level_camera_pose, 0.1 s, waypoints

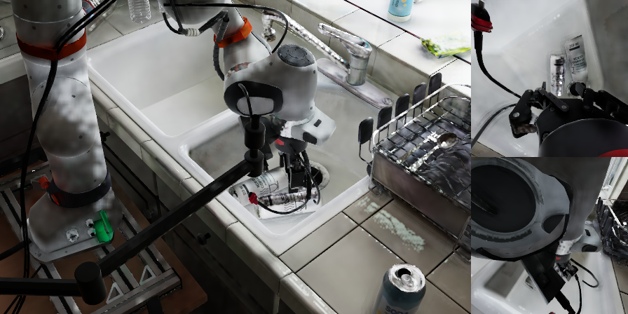R 126 903 855, 4 100 3, -17 -2 98, 77. Camera 832, 0 70 72, 100 0 0
R531726464504600503483498598077

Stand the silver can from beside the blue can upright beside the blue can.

R530725464505600503482498598077
